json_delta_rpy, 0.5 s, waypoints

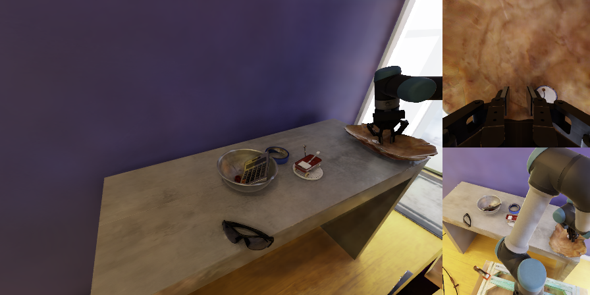R 402 -198 35, -25 -25 -94, 82 45 -34, 24. Camera 120 759 452, 75 -39 -54, -47 -88 -2

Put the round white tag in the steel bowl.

{"arm": {"position": {"x": 15.4, "y": 8.1, "z": -0.1}, "rotation": {"roll": 6.3, "pitch": -4.9, "yaw": 0.3}}}
